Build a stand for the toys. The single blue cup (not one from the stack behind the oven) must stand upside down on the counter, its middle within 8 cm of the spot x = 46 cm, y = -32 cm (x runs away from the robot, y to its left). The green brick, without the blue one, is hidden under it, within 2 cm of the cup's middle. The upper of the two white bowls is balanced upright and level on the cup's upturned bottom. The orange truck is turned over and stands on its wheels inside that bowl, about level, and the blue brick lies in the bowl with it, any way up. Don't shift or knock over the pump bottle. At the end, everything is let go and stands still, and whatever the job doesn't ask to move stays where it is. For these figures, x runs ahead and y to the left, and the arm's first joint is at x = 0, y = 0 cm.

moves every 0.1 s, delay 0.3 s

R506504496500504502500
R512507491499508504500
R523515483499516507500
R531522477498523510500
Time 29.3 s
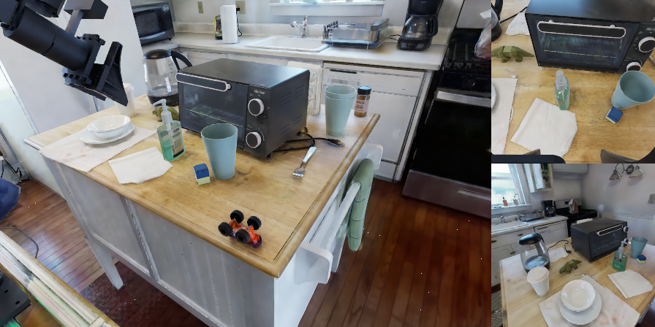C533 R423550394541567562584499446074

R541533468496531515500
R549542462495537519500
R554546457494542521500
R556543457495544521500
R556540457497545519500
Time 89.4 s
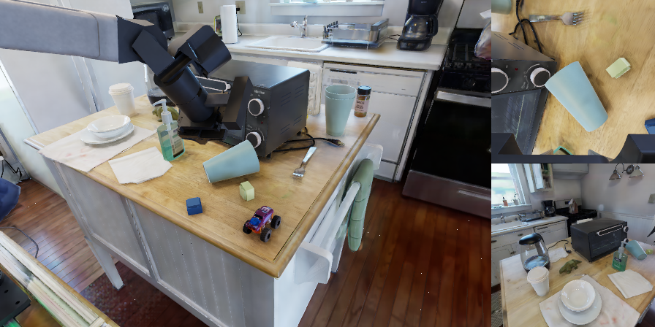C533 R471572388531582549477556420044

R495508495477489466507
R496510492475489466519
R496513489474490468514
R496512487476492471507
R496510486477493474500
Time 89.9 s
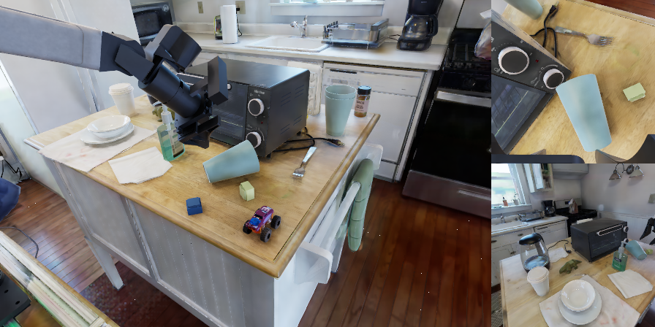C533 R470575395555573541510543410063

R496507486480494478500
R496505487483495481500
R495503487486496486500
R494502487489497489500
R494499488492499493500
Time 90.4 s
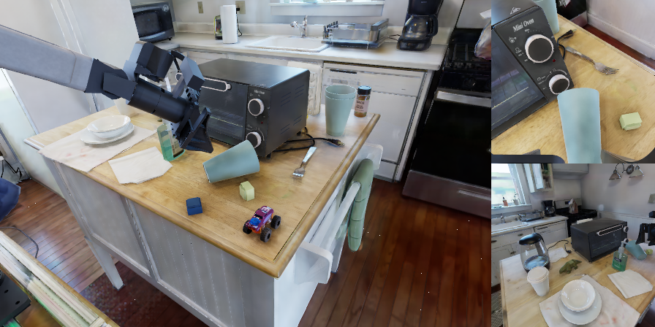C533 R470579397574557535532515407074

R494498489495499496500
R494497491497500497500
R493497492498499498500
R493498492
R495497495
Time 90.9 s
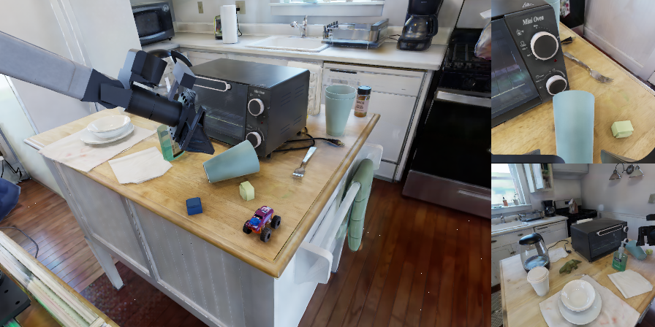C533 R470581396579553532536503407074

R497499498
R498501499
R498502499
R499500500
hold
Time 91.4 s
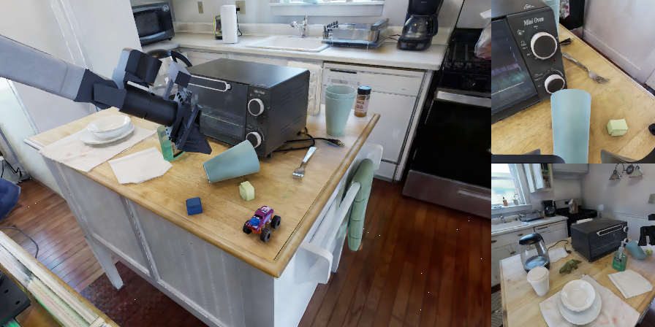C533 R469580394580552532536501407074

R500498501
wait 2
R503507501
R504515502500500501500
R505528501498499503500
R505542500496499505500
R504550500495498506500
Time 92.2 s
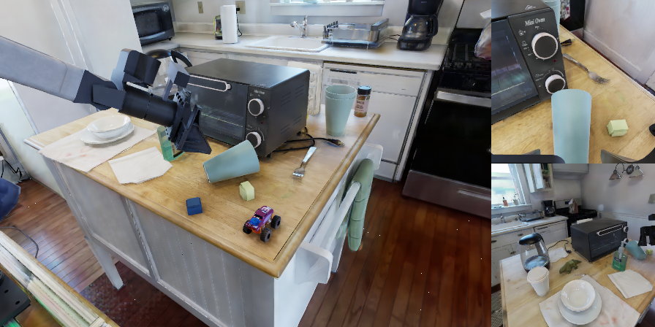C533 R469579394580550533537502407074

R502551500495498506500
R502544499496498506500
R503539498497499505500
R503535498497499505500
R502534497497499505500
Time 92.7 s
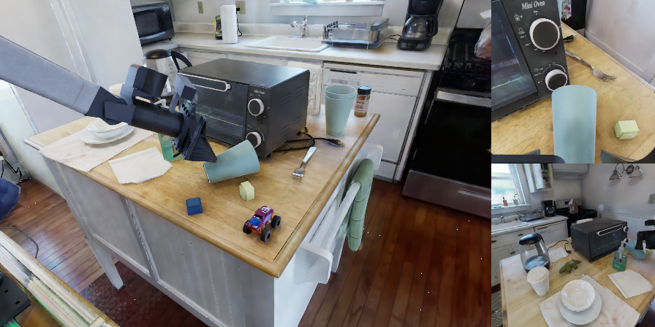C533 R471587396580550533537501407074

R501529496497499505500
R500524496497499504500
R500521496498499504500
R500520496498499504500
R499521495497499505500
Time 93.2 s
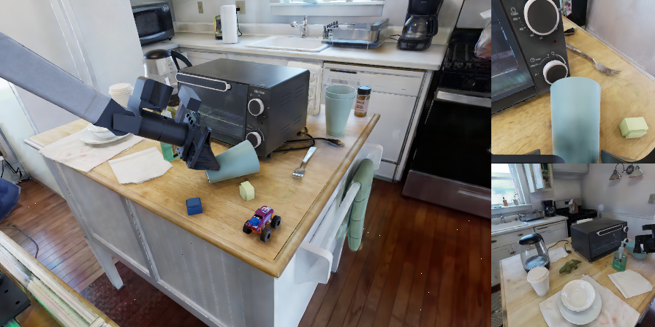C533 R472593397580550533538501407074

R499521495497499505500
R499517496498499504500
R499510498
R499504500
hold
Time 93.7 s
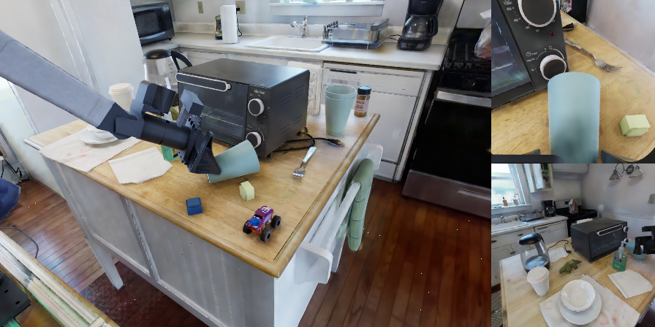C533 R472596396579552533538501407074

hold
hold
hold
hold
hold
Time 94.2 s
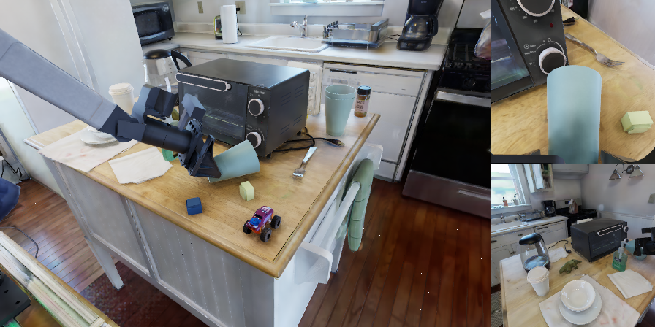C533 R472598396578554533539501408074

hold
R501502499
R502504498
R502504498500500500466
R501502499500500499466
R500501500500500499480
R500501500500500499482
R500500500500500499482
R500500500500500500482
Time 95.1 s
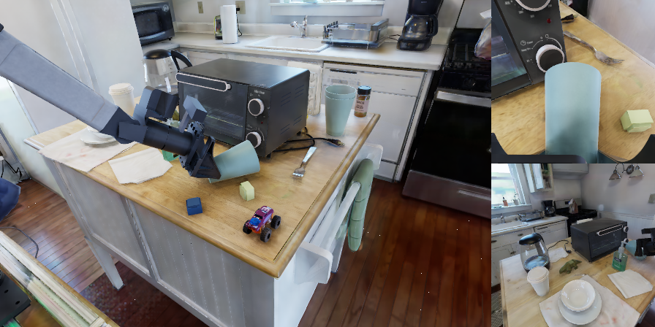C533 R472599396577554533539501408059

R495495498
R490490496
R482480492501501500490
R477470490502502501490
R485459491506506504490
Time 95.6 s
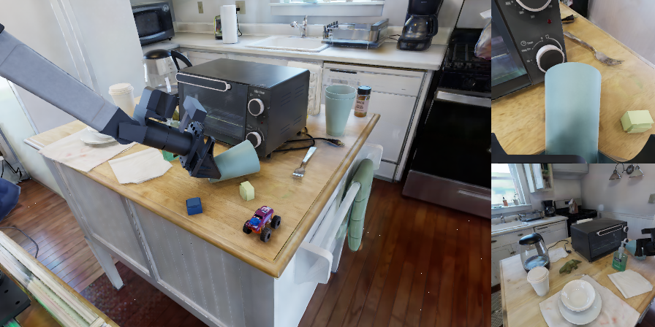C533 R472599396577554533539501408059

R494451496511510506490
R507441501517516510490
R518431506522520512490
R527420507528525515490
R528416508531528517490
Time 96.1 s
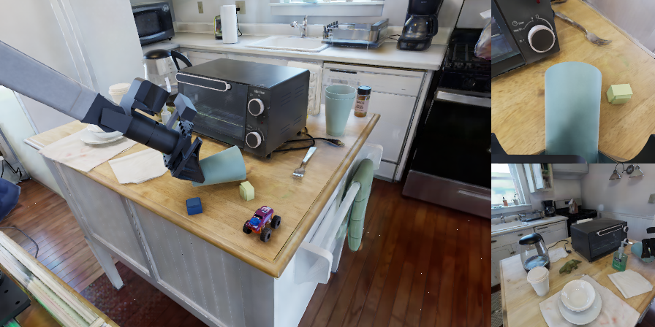C533 R463596388570566526534501406058

R527422509532529520490
R525434510531529522490
R522449509530529525490
R520455509530529526490
R520461509530529525490
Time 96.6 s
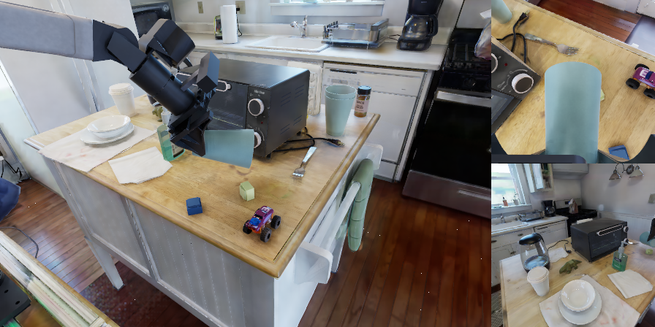C533 R471573384557580519497525403058

R521466509529529525490
R520474508528529526490
R520481508528529526490
R519490507528530527490
R518496506527530528490
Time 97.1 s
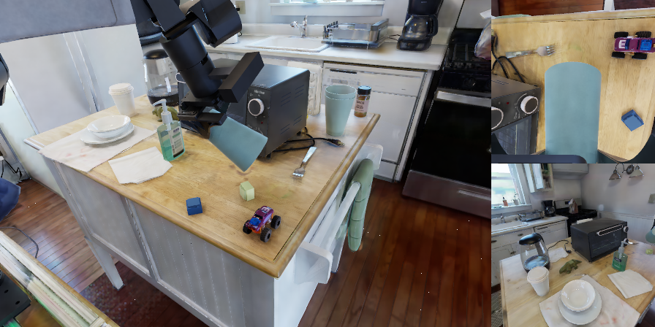C533 R478563381530592525449538423058

R517500505526529528490
R517502504525528528490
R515500504523526525490
R513500504521523524490
R509501504518519521490
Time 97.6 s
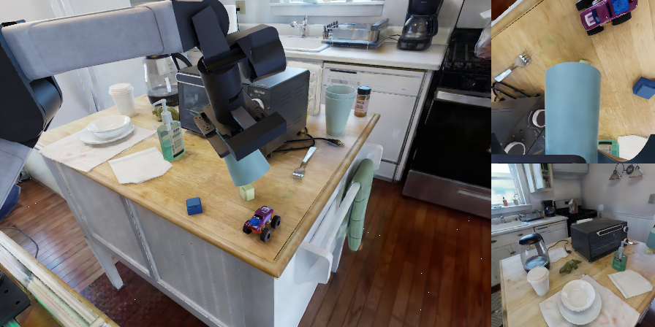C533 R486568379508590543413527459058

R508503504515517519490
R506502504512513515490
R505499503509510512490
R503497503507507508490
R502497502505505505490
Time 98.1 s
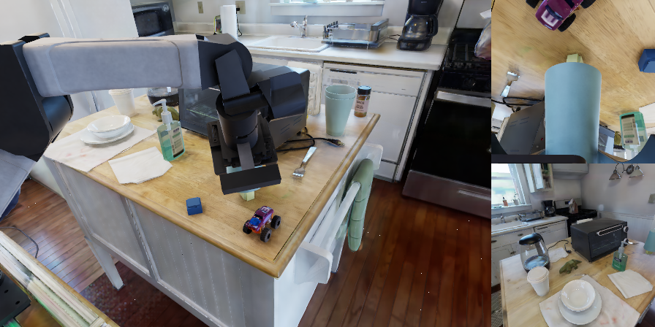C533 R490571378499580559401508487058

R501496502503503503490
R501494501502502502490
R501494501502502502490
R502494501
R502494500
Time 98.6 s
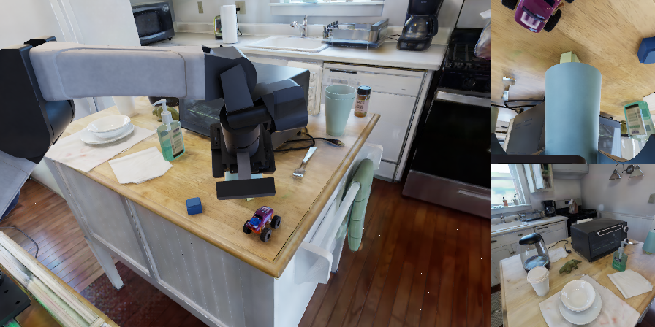C533 R490573379497577564400501493058

R502495500
R503495500
R502496500
R501497500
hold
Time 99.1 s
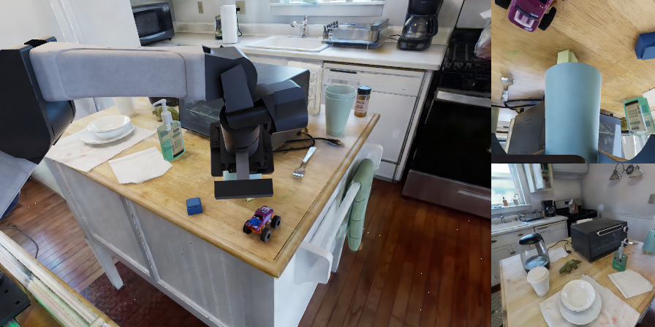C533 R490572379496576565400498495058

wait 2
R501507501
R501513502499500499490
R501521502
R497528502
R495527501
R494526501
